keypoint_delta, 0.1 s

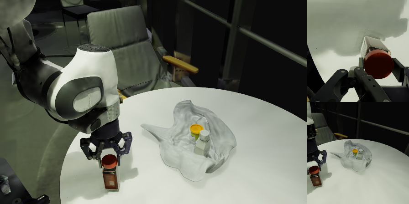R -126 538 527, 1 100 -1, 98 0 22, 45. Camera 648, 0 53 85, 100 0 0

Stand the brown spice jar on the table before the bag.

R501514503538499511460499493
